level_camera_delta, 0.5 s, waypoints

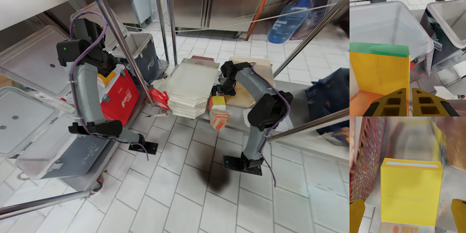R 272 579 463, -4 99 15, 100 5 -4, 92. L -370 290 460, -46 61 65, 67 -24 70, 2. Camera 716, -8 88 47, 100 10 0

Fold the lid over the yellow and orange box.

R499500493497501502501 L454512506489471514498
